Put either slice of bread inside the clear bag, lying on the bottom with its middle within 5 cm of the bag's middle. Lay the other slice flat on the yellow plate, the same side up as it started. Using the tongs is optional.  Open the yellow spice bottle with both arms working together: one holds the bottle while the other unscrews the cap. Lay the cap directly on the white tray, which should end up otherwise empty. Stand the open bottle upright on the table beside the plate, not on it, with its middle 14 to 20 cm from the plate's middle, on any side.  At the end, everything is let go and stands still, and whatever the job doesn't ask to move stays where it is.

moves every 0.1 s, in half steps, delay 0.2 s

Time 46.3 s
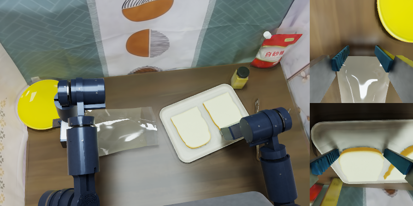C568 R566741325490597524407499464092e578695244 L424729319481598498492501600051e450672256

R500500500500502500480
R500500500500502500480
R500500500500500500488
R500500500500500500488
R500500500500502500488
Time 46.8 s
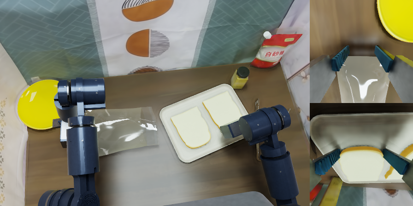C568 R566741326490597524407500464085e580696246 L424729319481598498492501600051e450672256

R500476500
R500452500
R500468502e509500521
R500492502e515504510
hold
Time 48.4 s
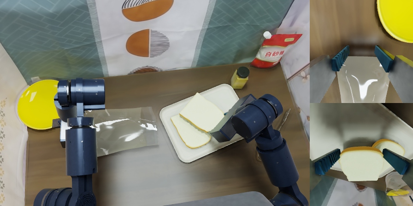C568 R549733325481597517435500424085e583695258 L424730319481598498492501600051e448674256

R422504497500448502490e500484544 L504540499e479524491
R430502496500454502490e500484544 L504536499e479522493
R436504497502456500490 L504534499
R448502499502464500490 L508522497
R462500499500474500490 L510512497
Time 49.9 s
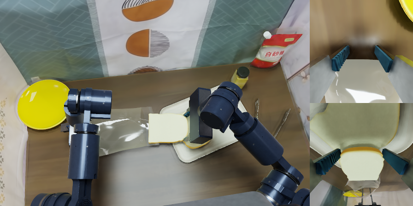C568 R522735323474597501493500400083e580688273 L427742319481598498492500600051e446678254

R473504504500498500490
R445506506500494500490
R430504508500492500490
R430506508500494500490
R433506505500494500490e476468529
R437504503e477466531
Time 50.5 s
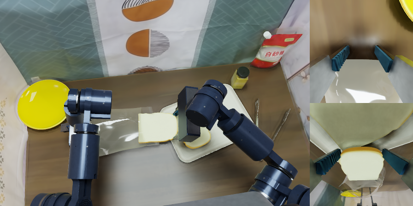C568 R511736325475597501497500400083e575683276 L427742319481598498492501600051e446678254

R443506504502494500490
R439506500500494500490
R442508498500496500490
R442506496500496500490e469460518
R458512496e481468518
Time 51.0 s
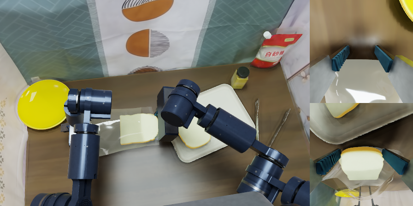C568 R495738325475597499501500400083e566675281 L427742319481598498492501600051e446678254

R476514501
R490510501500498500514
R496502499500498500510
hold
hold
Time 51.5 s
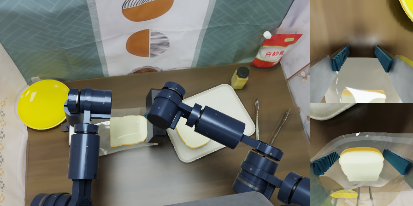C568 R487741325475597499503500400090e562669283 L427742319481598498492501600051e446678254

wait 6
R518498501
R534496501
R528500500501498508460
R516502500500496516460
R514504500498496516466e555528510
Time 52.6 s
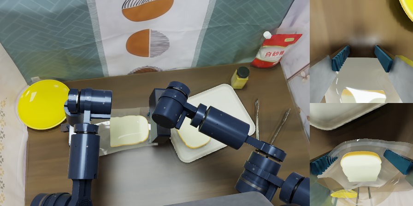C568 R491740325473596499504500400083e565672283 L427742319481598498492501600051e446678254

R512500500498496514483e553522511
R510502501499498508493
R504502501
R488500500
R472500498
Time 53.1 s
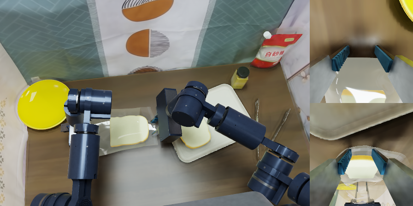C568 R494740325463593497507500400041e575677284 L427742319481598498492501600051e446678254

R466500497
R466500497
R466498497
R466498497e482474514
R480498499e494482513
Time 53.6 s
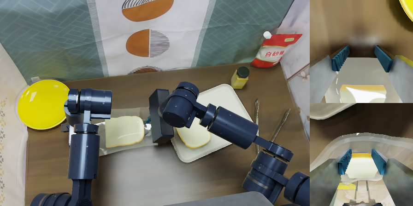C568 R486741324463593497507500400041e570674284 L427742319481598498492501600051e446678254

R496498501
hold
hold
R532496502 L496462499
R564492505 L490426499
R586486504501518492500 L501422506507514509500
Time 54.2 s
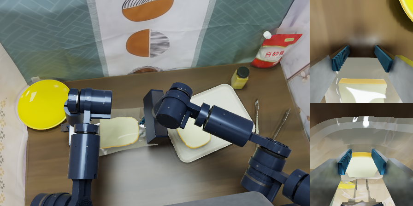C568 R484740324462593497508500400041e569672286 L426740319481598498492501600051e446678253

R593476499500536486500 L516432512510530516500
R589478484499546490540 L532448517513544522500
R583484473499554494540 L539460522516554527500e507526463
R578490464499558496534 L544466520515556526500e495534461
R574490462499558496513 L542466520514556528500
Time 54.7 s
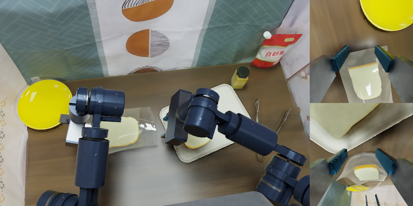C568 R505734322470595506478500402069e583683281 L430723322470594512518493598051e450678250

R572492460497556495500 L544466520516556529500
R570492459496556497500 L544466520516556527500
R572490462498558498500 L544466520516554527500e470536470
R572490462499558496500 L544466518516554527500e461536476
R561498466498552498500e494516430 L542470516514554530504
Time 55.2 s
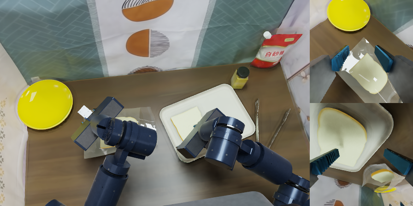C568 R525731312480596519430499429092e588693265 L442714327462581544568492573051e448686240

R553504469498544498500e495512435 L542472514513552534500
R528528486498526498500 L536486501508542544500
R508550501500510500500 L534496491505532553500
R504534503 L532498488506530557500
R502508500 L532498488506530557500
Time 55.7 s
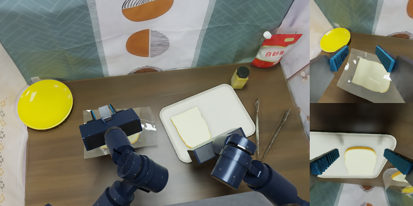C568 R537734306489597524409500459092e589697251 L453707330463562569592515535055e440693234

L532500486504528559500
L532500486504528559500
L532498488506528557500e497510461
L532500488506528557500e498512453
L535502483504528557500
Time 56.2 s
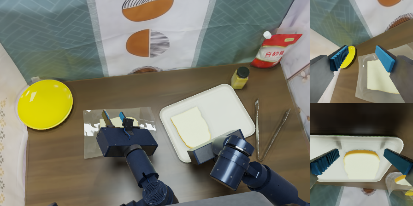C568 R537737306490597524408500460092e591697250 L461706327457536583577563513055e436695232

L534500485504528557500
L534500487504530557500
L534500487504530557500e478514453
L532504486505526553500e480512453
L528504488506522547500
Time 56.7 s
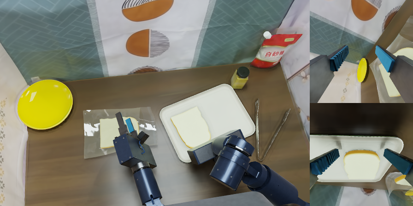C568 R537737306490597524408500460092e591697250 L470706324469511594535594500055e432699224

L521502491503518535500
L515500492503514525500
L507500495500506512500e497502477
Le506500483
hold
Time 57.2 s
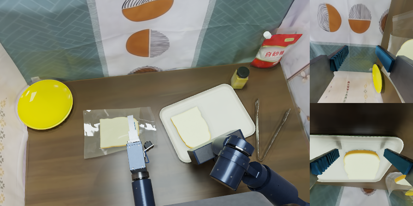C568 R537737306490597524408500460092e591697250 L476706322482500598502600500055e427701217

hold
hold
R498514502
R493530505500502500500
R495520509
R494506511
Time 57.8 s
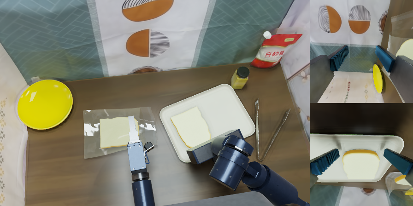C568 R536739307489596524408500460092e591697250 L476706321483500599500600500055e427701215

R492500517
R491500523
R490500525
R490500525
R494500515
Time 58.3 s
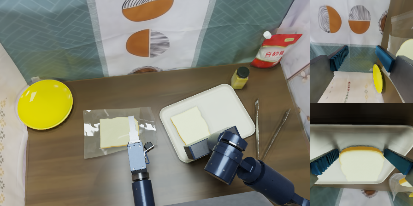C568 R535741311490597524408500461092e590697253 L476706321483500599500600500055e427701215

R497498504
R498498500500500500480
R500500500500500500480
R500500500500500500487
R500500500500500500487
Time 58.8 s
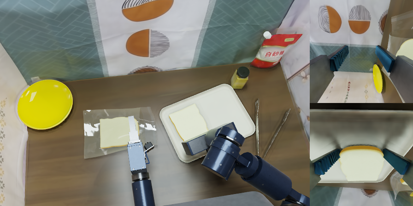C568 R534741313490597524408500461086e588696255 L476706321483500599500600500055e427701215

R500500500500500500487
R500476500
R500452500
R498468502
R498492500
hold
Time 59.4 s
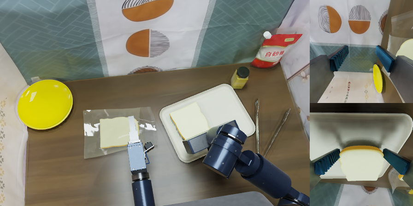C568 R534735313490597524408500461086e587695257 L476706321483500599500600500055e427701215

hold
R497480506500488500490
R495460509500478500490
R492434515500466500490
R489418519500458500490 Le514496470
R485410522500452500490 Le519496462
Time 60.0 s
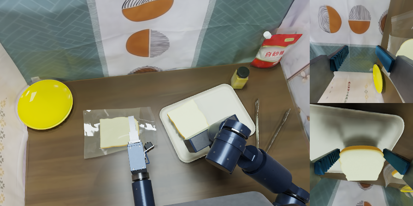C568 R533729315488597522413501450086e585693262 L476706321483500599500600500055e427701215

R483410524500450500490
R472432526502450502490
R462450527502448502490
R454474528500450500490 Le521492463
R445490529500450500490 Le524490459
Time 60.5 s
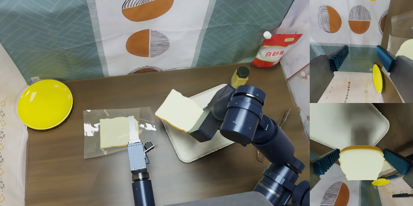C568 R528709320479597514445500416087e581683280 L476706321483500599500600500055e429700211

R444496528500448500490e500452555 L514504500
R444496528500448500490e496446554 L525502506
R447498529500454500490 L531500506
R450498527500458500490 L531500506e544482486
R461496519500466500490 L532500504e545480484
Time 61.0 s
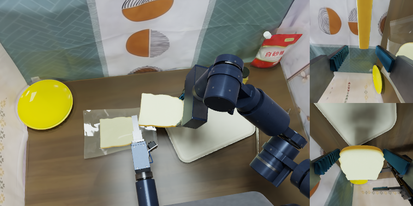C568 R514706328475597502491500400086e579671294 L479707322483501599500600500055e434698208

R472496514500476500490 L532504502
R485498508500488500490 L520504503500500502460
R496498501 L508504501500502500460
L502506500498502500471
L500506500498500500488
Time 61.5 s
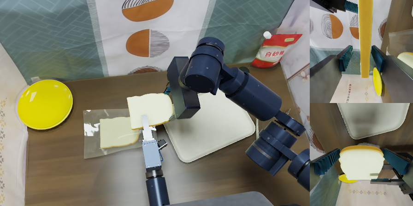C568 R506706332475597496514500401086e575662299 L486706323483500599500600501029e442696209

L502506498498500500495
L502506498
hold
hold
hold
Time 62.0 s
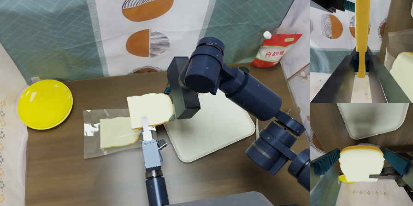C568 R506706332475597496514500401086e575662299 L486706323483500599500600500009e442695209

hold
hold
hold
R500502500500500500514
R500500500500500500507
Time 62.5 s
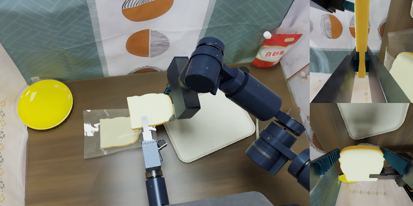C568 R506706332475597496514500401086e575662299 L486706323483500599500600500009e442695208

hold
hold
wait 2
R529494506 L468498498496494499500
R561488511500504500500 L434498495494490499500
R578492519500520502481 L407502501488484496500
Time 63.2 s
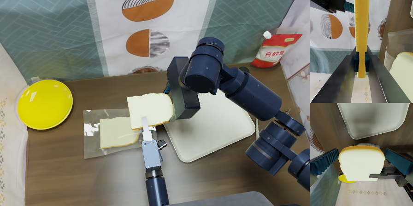C568 R507706332475597496515500401093e576663299 L485706323483500598500600500009e442695207

R579496525502532502481 L394502509483482494500
R579504529502544500494 L388502521479482491500
R572508532502554502500 L389506527479482491500
R572508532502556502500e526540473 L391504529479480489500
R572508532502556502500e520536474 L393504529477480489500
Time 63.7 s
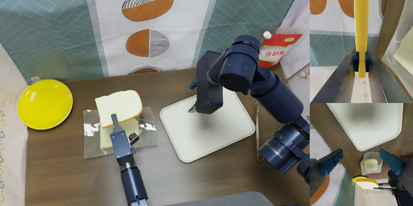C568 R524704337474596503492501400075e587669298 L462706325470513594504599488009e438696201

R570510532502556502500 L393502529479482489500
R572510532502556502500 L393502529479482489500
R570508532502556502500 L395506530479482491500
R570508532504556503500 L397508530481484489500
R572508530504556501500 L397520532484488488500
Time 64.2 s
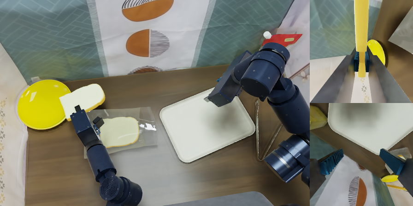C568 R545706347478595520437502422075e594678292 L430707333455537581517593467009e444693205

R572508530502556500500 L401532533486490488500e473510565
R572508532502556502500 L401538533485492490500e456516567
R570506532502556502500 L403540533485494490500
R563506527502550502500 L421534527489496490500
R559506524502546502500 L434526521493496493500
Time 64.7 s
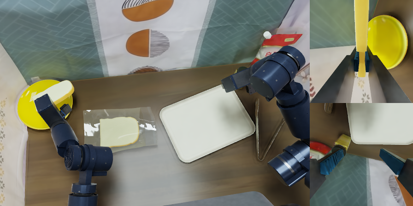C568 R564708355490594531406501466075e598682289 L402715341452554570529584455009e442693221

R546506521502534500500e492502497 L466512511
R532504515502524500500e490502497 L491502505
R513500506500512500500
R504500501
hold
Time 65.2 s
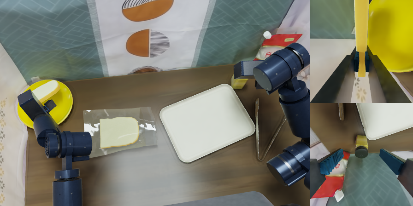C568 R576709361500594534400500499075e598683288 L391720344452559565534581452009e437694228

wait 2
R499516520 L497512504
R496532540 L495526507
R496534540 L493530509
R497532534 L492530511
R499528524 L495518505500500500540
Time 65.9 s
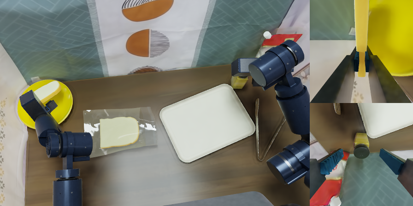C568 R576714366500594534400501500075e598682289 L391723345453559565535581452009e436694229

R500524516 L498504502500500502540
R501514506 L500500500500500500540
L500500500500500500533
R500500500500500500460 L505504493500500500519
R500500500500500500460 L510508485
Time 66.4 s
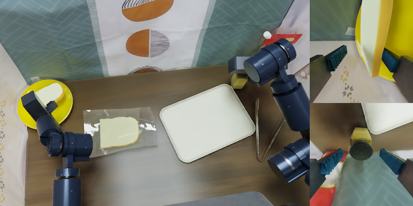C568 R576719370500594534400501500075e598682290 L390726346453559565534581452069e435695229

R500500500500500500475 L513512482
R500500500500500500489 L513512482
R500500500500500500490 L513510482
R500500500500500500490 L513510482
R501480496 L515502478
